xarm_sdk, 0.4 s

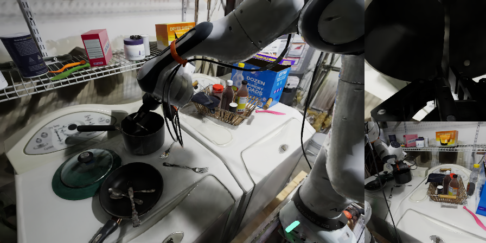R 623 306 116, 42 45 -78, -72 70 2, 14. Camera 13 526 557, 64 -50 -58, -60 -80 3
arm.set_servo_cartesian([623.4, 305.7, 115.7, 178.7, 38.3, -135.1])
arm.set_gripper_position(138)

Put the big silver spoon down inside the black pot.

arm.set_servo_cartesian([630.8, 305.2, 82.2, 179.9, 34.5, -135.1])
arm.set_gripper_position(4)
